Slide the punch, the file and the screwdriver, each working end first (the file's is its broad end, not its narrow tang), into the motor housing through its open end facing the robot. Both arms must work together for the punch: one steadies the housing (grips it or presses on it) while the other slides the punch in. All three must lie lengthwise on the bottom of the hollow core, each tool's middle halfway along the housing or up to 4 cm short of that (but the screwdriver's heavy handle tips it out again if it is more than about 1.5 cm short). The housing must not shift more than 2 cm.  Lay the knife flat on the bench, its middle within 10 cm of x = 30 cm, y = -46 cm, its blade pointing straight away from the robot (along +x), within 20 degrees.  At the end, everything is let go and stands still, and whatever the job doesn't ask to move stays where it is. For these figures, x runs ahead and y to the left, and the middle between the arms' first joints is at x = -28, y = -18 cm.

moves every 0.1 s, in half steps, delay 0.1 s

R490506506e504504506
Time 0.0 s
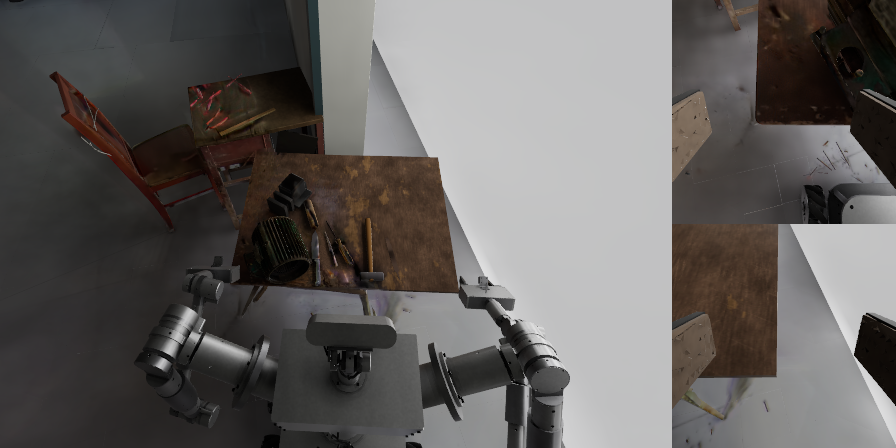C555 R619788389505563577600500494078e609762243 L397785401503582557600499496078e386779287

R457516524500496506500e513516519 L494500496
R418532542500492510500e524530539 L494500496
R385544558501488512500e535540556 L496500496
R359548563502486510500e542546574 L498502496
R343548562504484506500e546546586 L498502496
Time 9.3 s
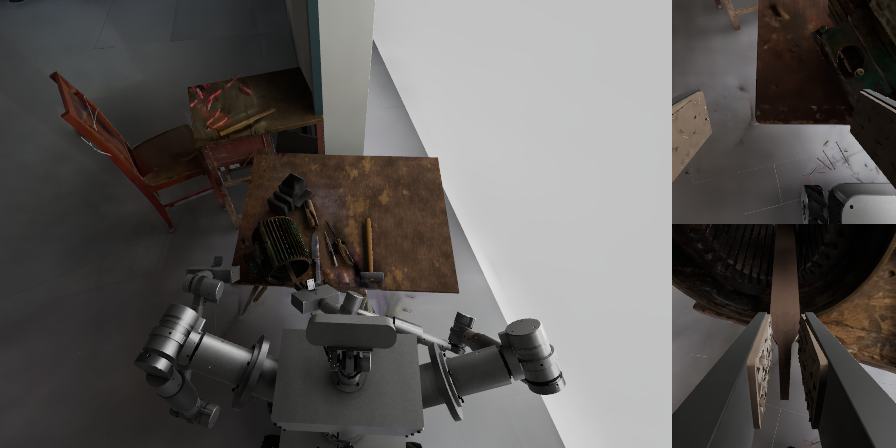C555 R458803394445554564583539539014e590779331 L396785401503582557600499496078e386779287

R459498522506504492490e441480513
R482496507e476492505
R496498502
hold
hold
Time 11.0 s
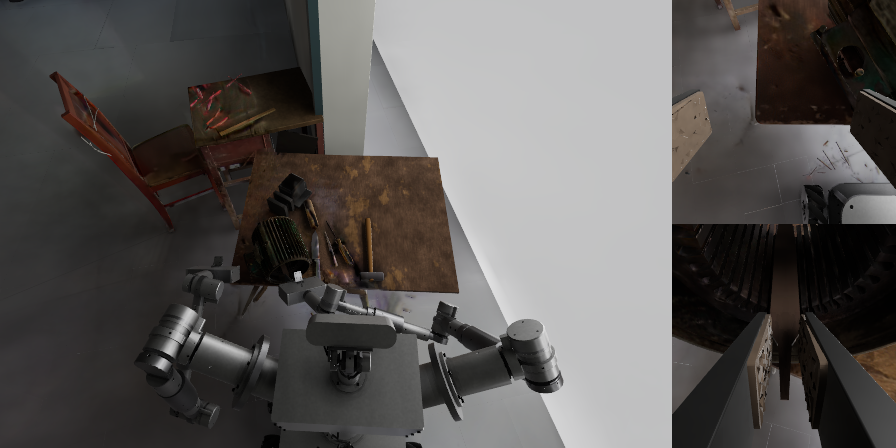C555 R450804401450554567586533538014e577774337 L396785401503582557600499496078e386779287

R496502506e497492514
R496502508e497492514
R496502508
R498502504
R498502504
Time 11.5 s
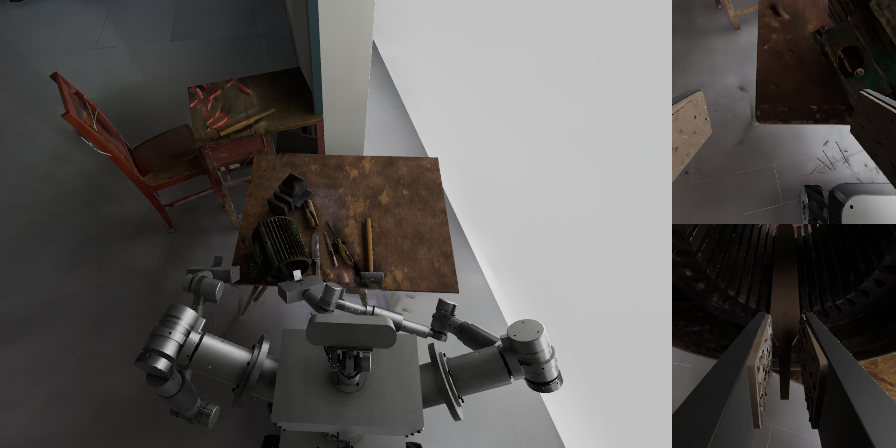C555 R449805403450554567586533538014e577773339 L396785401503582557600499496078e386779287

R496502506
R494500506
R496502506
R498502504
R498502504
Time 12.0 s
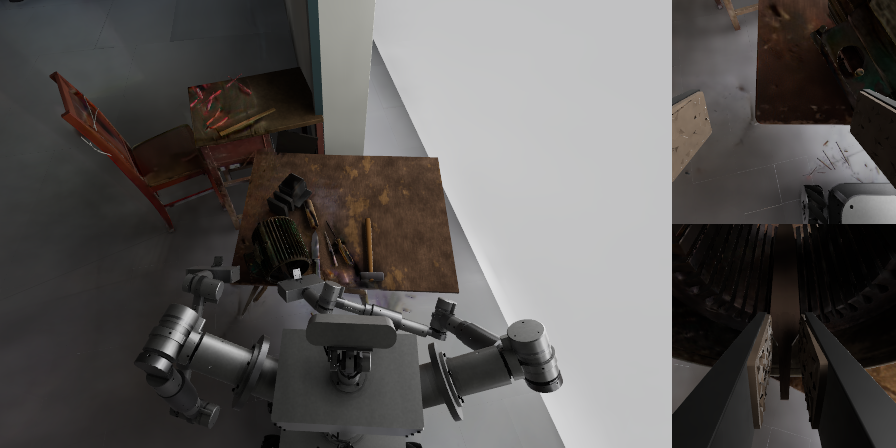C555 R448805404450554567586533538014e576772340 L396785401503582557600499496078e386779287

R496504506
R496506506
R496506504
R498502502
R498504500
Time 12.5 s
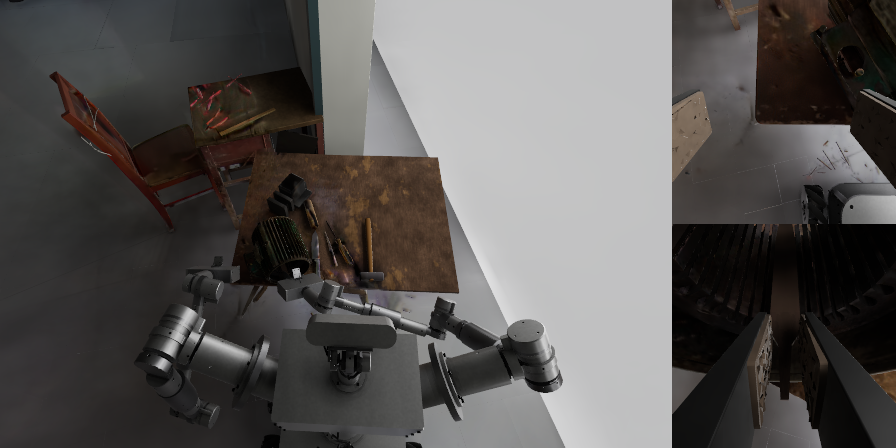C555 R448806406450554567586532538014e576772340 L396785401503582557600499496078e386779287

R500506500
R500508500
R500508500
R500506500
R500506500
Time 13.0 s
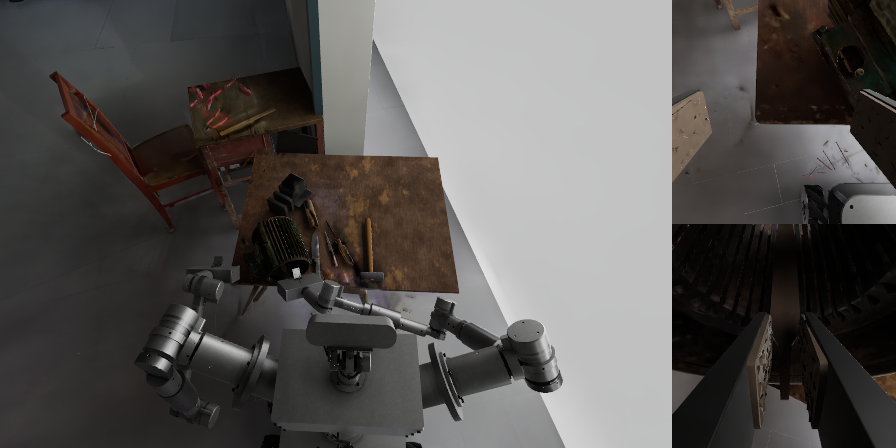C555 R448807406450554568586533539014e576772340 L396785401503582557600499496078e386779287

R500508500
R498508500
R500510500
R500500500
R500500500
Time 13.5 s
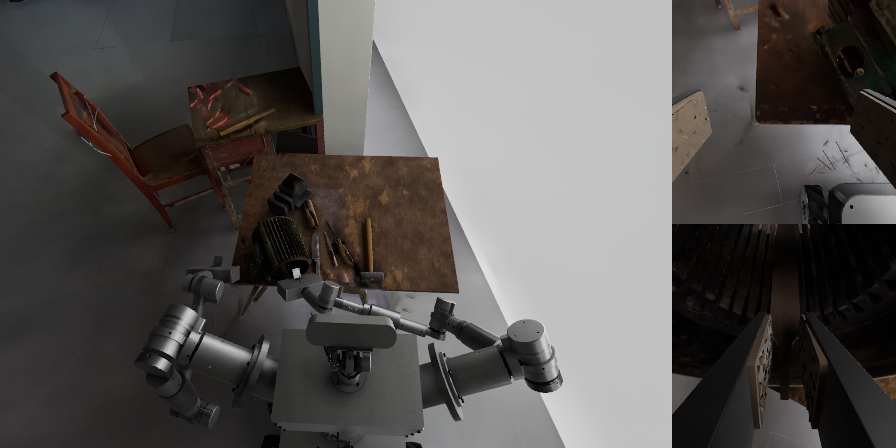C555 R447808406449553568586533539013e576772340 L396785401503582557600499496078e386779287

R500502500
R502498500
hold
hold
hold
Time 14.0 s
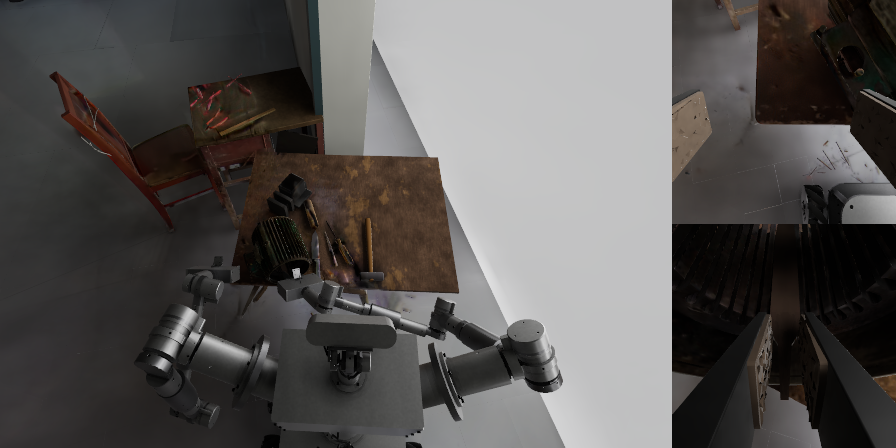C555 R447808406449553568586533539013e576772340 L396785401503582557600499496078e386779287

hold
R500500498500500500514
R500500498500500500512
R500500500500500500505
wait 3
R513486483
R528472467
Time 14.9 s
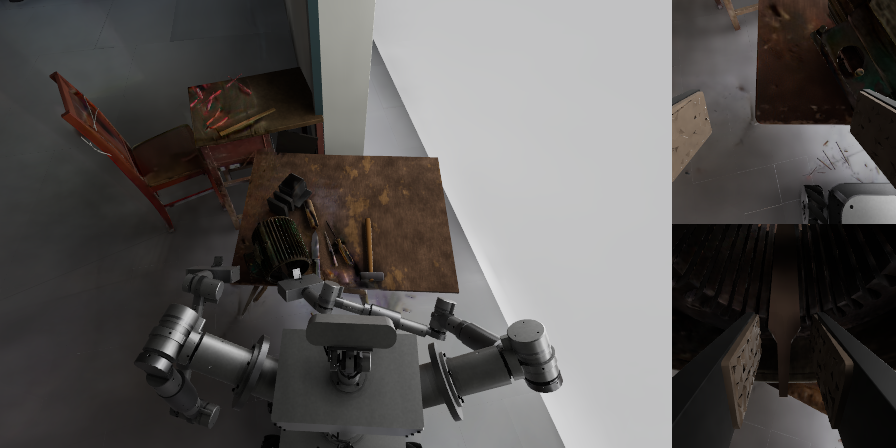C555 R448807405449554567586533539026e576772339 L396785401503582557600499496078e386779287

R538468464498510490507
R545468472495520478507
R535470478493522476510
R529476485493522476508
R514486493497512486500
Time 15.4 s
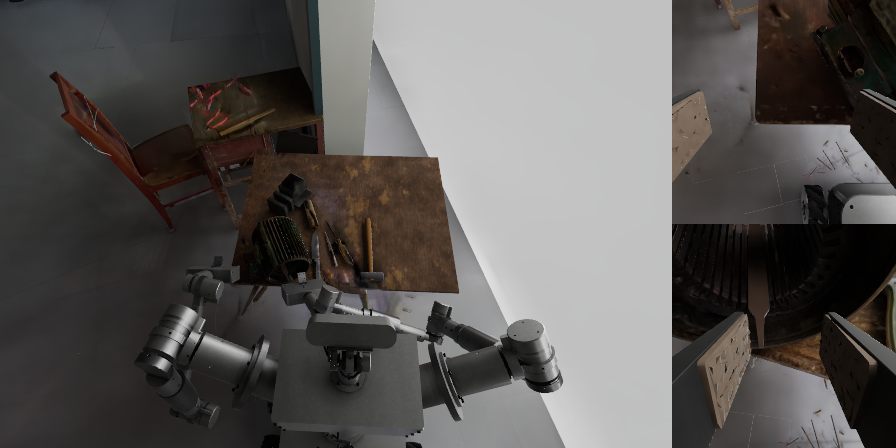C555 R459800398471564571596519523040e572772336 L396785401503582557600499496078e386779287

R500494496
hold
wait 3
R533528514498510490500e500498504
R598576535490528468500e497492514
R612580539490532464500e495490516
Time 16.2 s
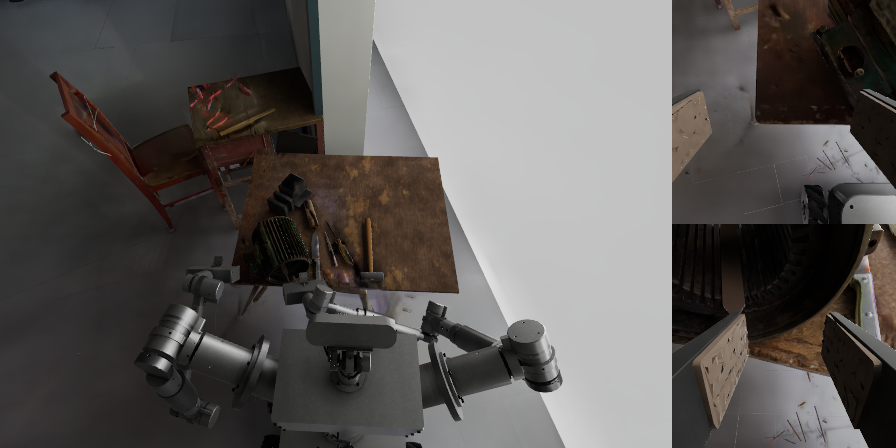C555 R465804399481568571598511516040e568771336 L396785401503582557600499496078e386779287

R557536519497516482500e498496508
R510506506
hold
hold
hold
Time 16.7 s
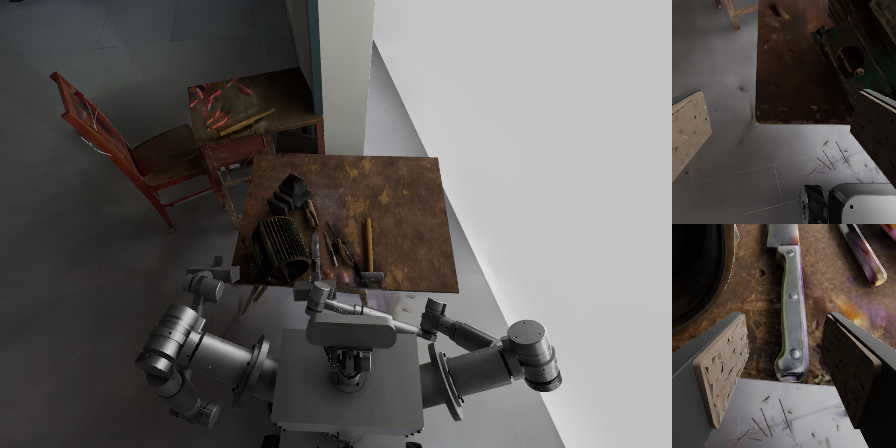C555 R476812403497571570600499505040e568770338 L396785401503582557600499496078e386779287

hold
R502502502
R502504506
R502504508
R502502506
R502502504
R500502504
R502504506
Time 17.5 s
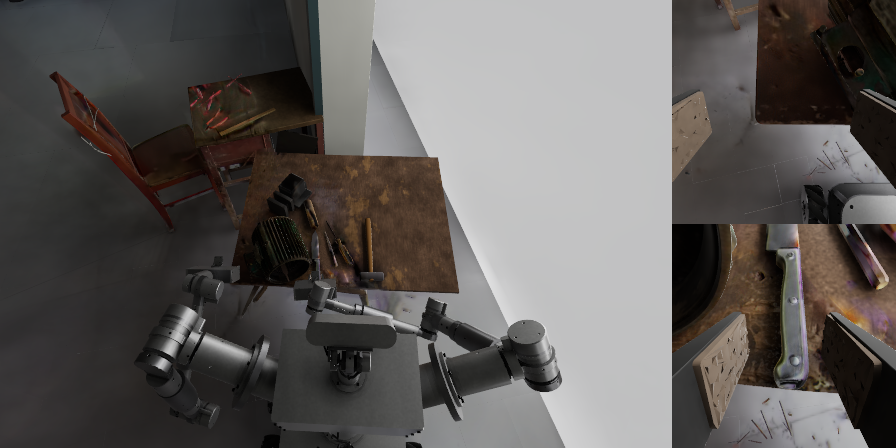C555 R476812404497571571600500505040e568770339 L396785401503582557600499496078e386779287

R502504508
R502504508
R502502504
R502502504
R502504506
